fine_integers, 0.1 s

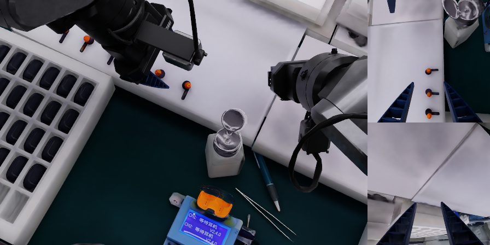R 542 -30 114, 44 29 -85, -52 86 3, 44. L 453 152 116, 14 -47 -87, -99 -1 -15, 53. Camera 146 -20 861, 29 14 -95, 43 -90 0
54213,-3010,11369,-6883,25140,2322,4397,45289,15198,11635,19726,-20315,6488,5269

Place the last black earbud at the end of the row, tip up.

54208,-3017,11355,-6896,25150,2306,4476,45362,17401,14341,22195,-22447,3596,6263
